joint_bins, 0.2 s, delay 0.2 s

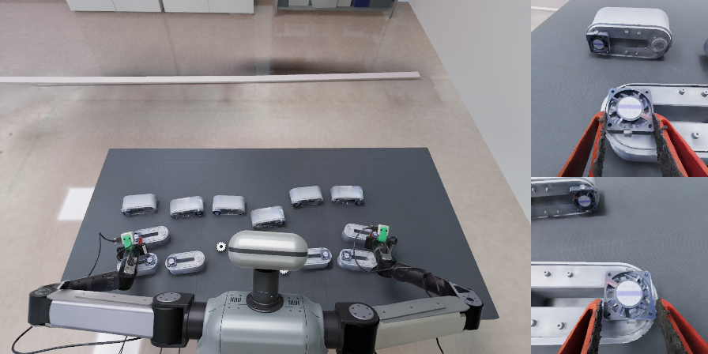R joints 1 102 -57 -95 -54 98, 426 -472 79, 78 -15 -61, -15 -99 5, 38. L joints 13 92 -58 121 55 -123, 347 554 78, 83 26 -50, 28 -96 -3, 39. Camera -129 7 1303, 57 1 -82, 5 -100 2

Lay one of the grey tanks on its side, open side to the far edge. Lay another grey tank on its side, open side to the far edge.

134 125 132 138 127 123 0 120 124 133 111 127 136 0
